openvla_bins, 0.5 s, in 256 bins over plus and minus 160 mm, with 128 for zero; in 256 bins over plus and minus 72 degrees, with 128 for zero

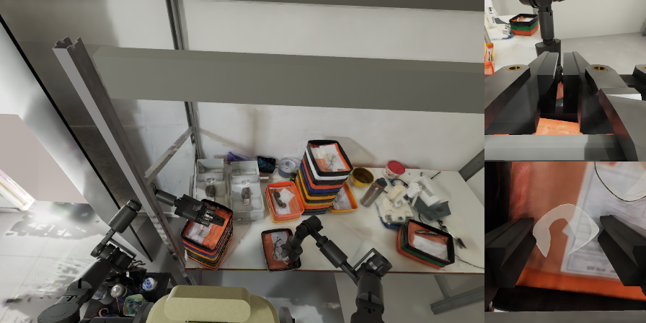R 241 530 1306, -6 67 74, -37 -71 60, 52. L -94 267 1072, 91 41 8, -27 71 -65, 4. Camera 1344, 3 -66 -75

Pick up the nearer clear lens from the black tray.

127 126 127 129 128 128 129 128 128 128 128 128 128 19
